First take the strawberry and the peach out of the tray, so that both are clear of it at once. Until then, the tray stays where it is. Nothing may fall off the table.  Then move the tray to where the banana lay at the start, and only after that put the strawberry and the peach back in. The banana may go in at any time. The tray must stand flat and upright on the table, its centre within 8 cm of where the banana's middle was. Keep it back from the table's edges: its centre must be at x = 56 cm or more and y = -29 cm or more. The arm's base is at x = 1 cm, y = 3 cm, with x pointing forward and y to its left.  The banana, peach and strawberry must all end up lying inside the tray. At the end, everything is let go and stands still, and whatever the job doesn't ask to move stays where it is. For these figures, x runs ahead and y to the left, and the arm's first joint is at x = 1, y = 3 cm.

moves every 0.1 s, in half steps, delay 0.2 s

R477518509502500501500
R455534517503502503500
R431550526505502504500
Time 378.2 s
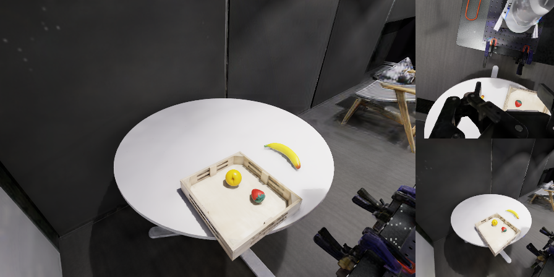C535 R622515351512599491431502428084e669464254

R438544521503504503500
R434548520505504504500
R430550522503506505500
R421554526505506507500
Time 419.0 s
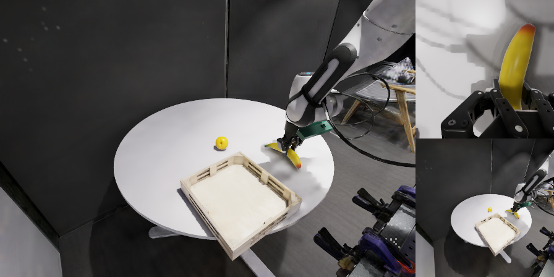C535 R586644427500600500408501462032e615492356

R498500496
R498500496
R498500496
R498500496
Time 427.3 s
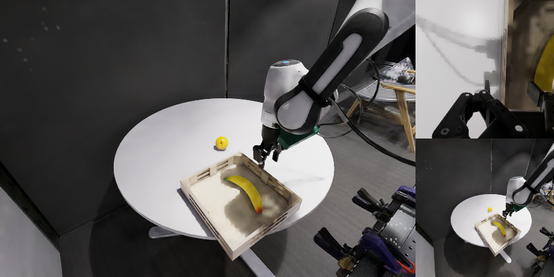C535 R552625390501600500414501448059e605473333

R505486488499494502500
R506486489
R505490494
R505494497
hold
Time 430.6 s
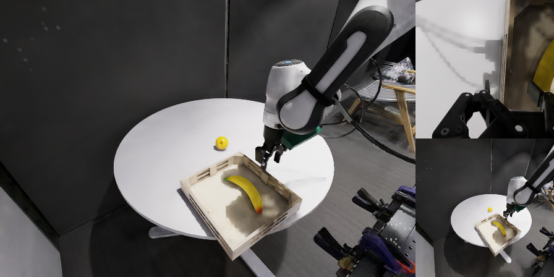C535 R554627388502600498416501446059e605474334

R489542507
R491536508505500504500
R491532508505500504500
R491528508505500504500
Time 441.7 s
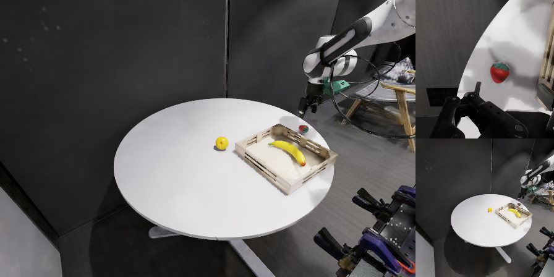C535 R619623471499600500416499446084e634502366

R502502504
hold
hold
hold
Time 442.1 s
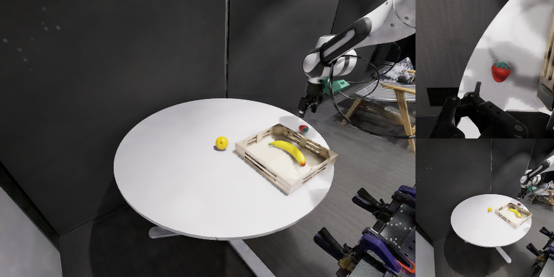C535 R619623472499600500416499446084e633503366

hold
hold
hold
hold
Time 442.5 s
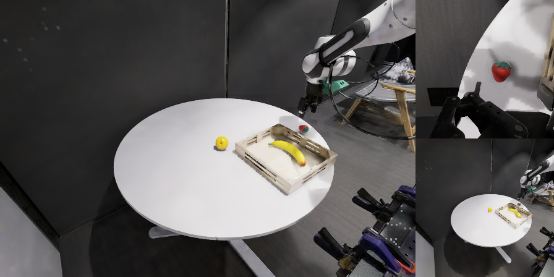C535 R619623472500600500416500446084e633503366

hold
R501528498500502500500
R504556498500504500500
R506576499
R503568505503506500500
R500562513506504499500
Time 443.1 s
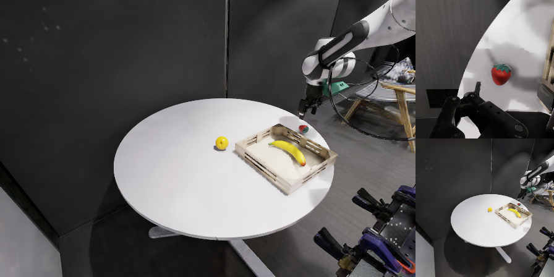C535 R620628470500600498416499446084e633506367

R497552516506504499500
R496544517507504501500
R496538517507504501500
R499534517507504501500
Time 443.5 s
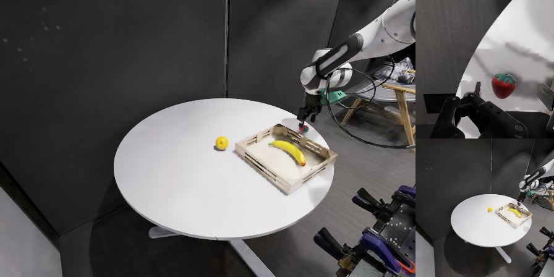C535 R620637470500600497416499446084e633511369

R497528516507504501500
R497526516507504501500
R497524516507504501500
R499524514506504499500
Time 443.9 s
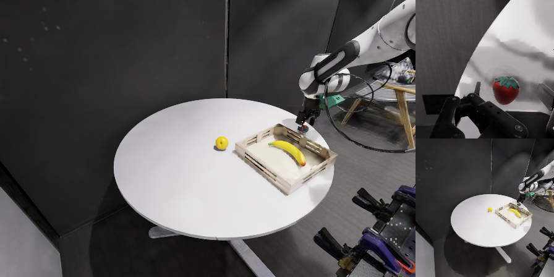C535 R620641470500600497416499446084e633515370

R499522514506504499500
R499516514506504499500
R497510513507504501500
R497506513507504501500
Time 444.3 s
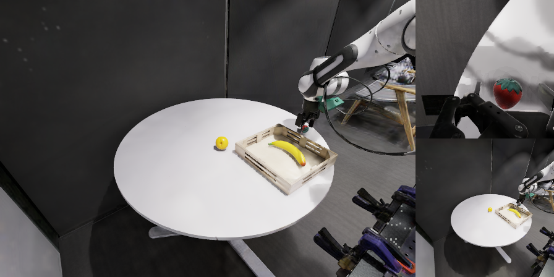C535 R620644470500600497416499446084e633517370

R497504513507504501500
R498504512506504499460
R498504512506504499460
R498504509504504501460
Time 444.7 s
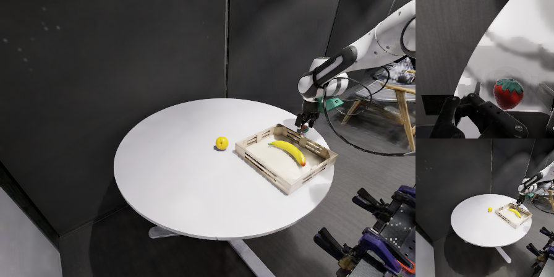C535 R620644471500600498416499446082e633517370

R498504506503502500460
R500502503503502500460
R500500500500502500460
R500500500500500500460
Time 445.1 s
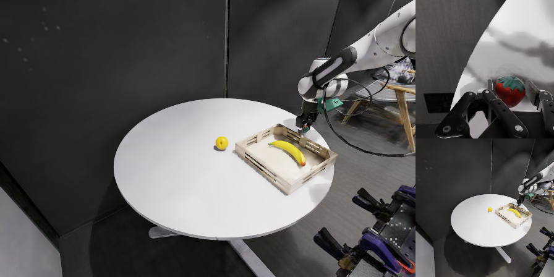C535 R620645472500600500415500448044e633518370

R501500498500500500460
R501500498500500500460
hold
hold
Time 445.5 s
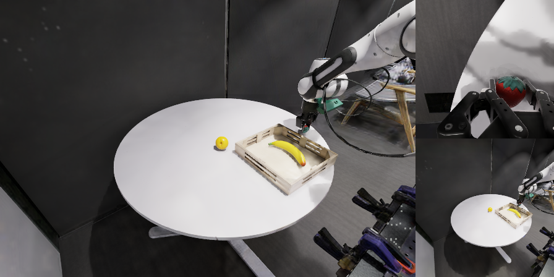C535 R620644472500600500414500448044e632516370

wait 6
R493456489
R484414479
R461386452
R442370423
R430392400
R428418389
R435442387
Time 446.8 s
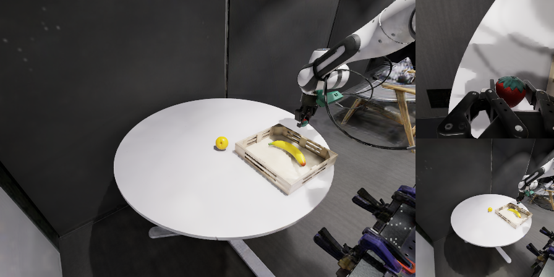C535 R613631469500600502414501448044e630506367

R460464410
R462474414
R461478416
R449478411
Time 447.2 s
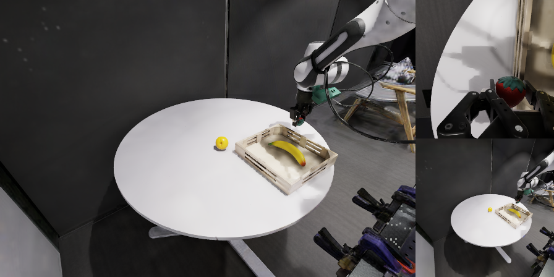C535 R603626458500600501414500448044e626495361

R459478427
R454480423
R453484422
R446488414
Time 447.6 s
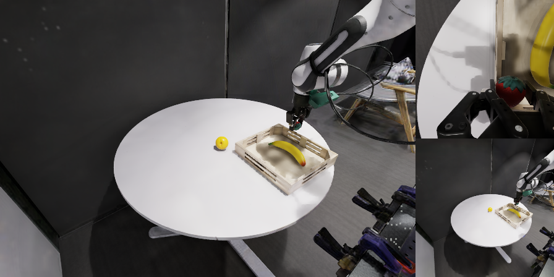C535 R596626449500600500414500448044e623490358

R459488430
R456492427
R455496426
R450502420
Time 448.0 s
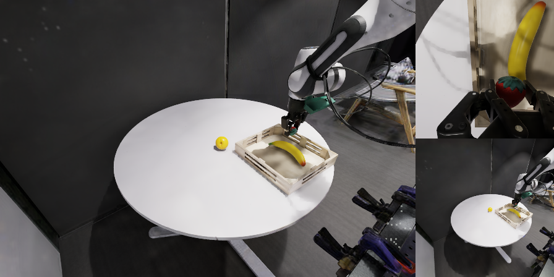C535 R589627440500600500414500449044e620487355

R461498434
R461504434
R458510434
R456516430
